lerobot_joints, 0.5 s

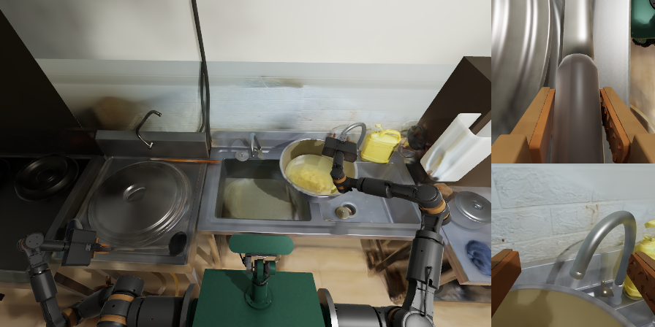R joints 35 66 135 80 13 -61 -54, 760 -396 558, 94 -30 -18, -31 -95 -1, 55. L joints -102 -41 38 -101 -96 118 90, 273 665 307, 25 -60 -76, -97 -10 -23, 22. Camera -107 23 1381, 64 3 -77, 4 -100 -1
{"right_j1.pos": 35.4, "right_j2.pos": 65.5, "right_j3.pos": 134.8, "right_j4.pos": 79.6, "right_j5.pos": 13.1, "right_j6.pos": -60.7, "right_j7.pos": -54.0, "right_grip.pos": 76, "left_j1.pos": -101.6, "left_j2.pos": -40.7, "left_j3.pos": 38.3, "left_j4.pos": -100.6, "left_j5.pos": -95.6, "left_j6.pos": 118.3, "left_j7.pos": 89.6, "left_grip.pos": 31}

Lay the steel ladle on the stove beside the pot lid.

{"right_j1.pos": 35.4, "right_j2.pos": 65.5, "right_j3.pos": 134.8, "right_j4.pos": 79.6, "right_j5.pos": 13.1, "right_j6.pos": -60.7, "right_j7.pos": -54.0, "right_grip.pos": 74, "left_j1.pos": -101.1, "left_j2.pos": -42.0, "left_j3.pos": 39.5, "left_j4.pos": -100.0, "left_j5.pos": -93.9, "left_j6.pos": 117.2, "left_j7.pos": 91.4, "left_grip.pos": 0}
